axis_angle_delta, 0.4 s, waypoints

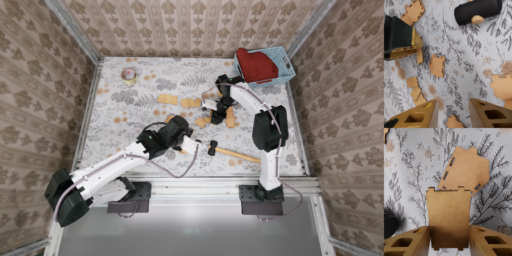R 350 -82 53, -30 38 -88, 94 -4 -34, 32. L 232 30 145, 35 -49 -80, -78 32 -53, 27. Camera 23 21 850, 33 0 -94, 2 -100 1

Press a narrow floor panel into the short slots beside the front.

right position: -6.8 3.1 6.6; rotation: 0.76 -0.20 0.62 36.2; gripper: 2.2
left position: 0.4 -2.8 2.2; rotation: -0.04 -0.68 -0.73 31.4; gripper: 2.8
